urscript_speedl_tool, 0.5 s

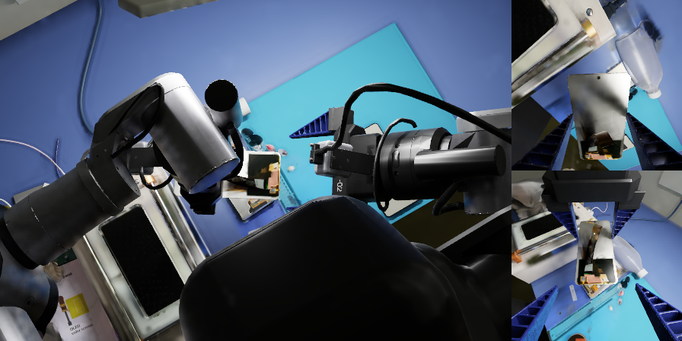R 55 976 156, -82 57 4, 4 0 100, 103. L -65 1002 160, 0 100 0, 4 0 100, 71. Camera 1163, 0 99 16, 100 0 0

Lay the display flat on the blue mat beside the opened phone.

speedl(in_tool([0.000, 0.000, -0.001, 0.00, 0.00, 0.01]), a=5) # right
rq_move(0) # right
speedl(in_tool([0.000, -0.001, -0.001, 0.00, 0.00, 0.00]), a=5) # left
rq_move(107) # left
